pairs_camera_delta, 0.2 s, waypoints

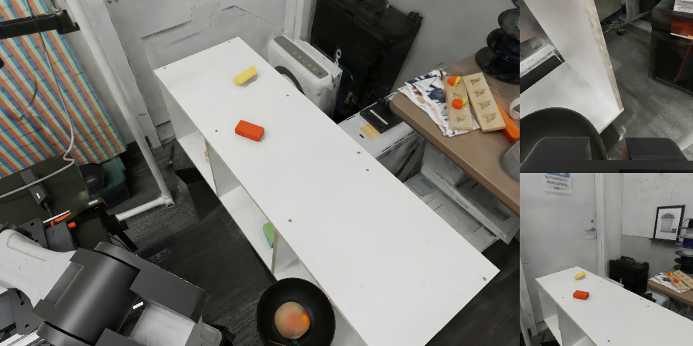R 76 383 639, 81 30 50, -12 93 -36, 4. Camera 897, 0 -56 -83

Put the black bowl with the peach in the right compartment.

position x=+29 y=+6 z=+23 rotation rx=+0.2 ry=+3.2 rz=+0.9 grip=-4
